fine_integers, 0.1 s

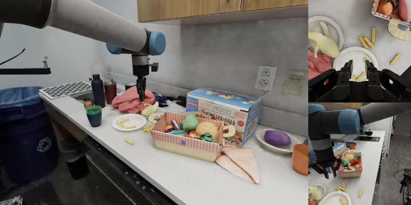R 632 241 165, 0 0 -100, -76 -65 0, 26. Camera 167 -342 431, 63 68 -37, 73 -69 -2
63194,24064,16547,-28539,13036,23,2569

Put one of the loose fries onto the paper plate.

62744,24761,16538,-28676,12994,35,2565
